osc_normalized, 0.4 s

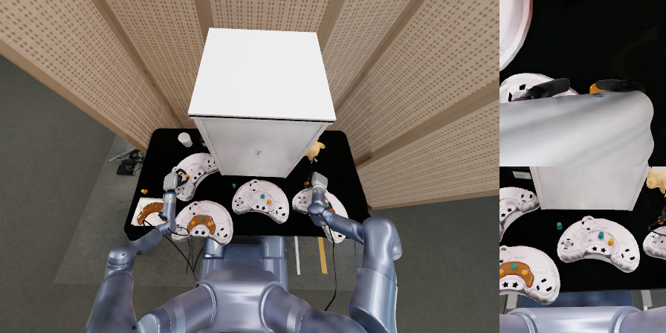R 462 -374 60, 10 36 -93, 84 -53 -12, 33, tips 5 99 112, -7 129 139, -14 88 86, -30 82 72, -47 87 67. L 501 336 48, 45 -60 -66, 84 54 8, 16, tips -14 108 109, -3 124 138, 8 84 88, 24 83 75, 41 91 65. Camera 222 -24 901, 37 -1 -93, 0 -100 2

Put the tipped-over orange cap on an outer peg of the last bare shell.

[0.039, -0.099, -0.057, -0.007, 0.018, -0.144, 0.19, 0.000, 0.000, 0.000, 0.000, 0.000, 0.000, 0.000, 0.000, 0.000, 0.000, 0.000, 0.000, 0.000, 0.000, 0.000, 0.000, 0.000, 0.000, 0.000, 0.000, 0.000, 1.00, 0.000, 0.000, 0.000, 0.000, 0.000, 0.000, 0.000, 0.000, 0.000, 0.000, 0.000, 0.000, 0.000, 0.000, 0.000]
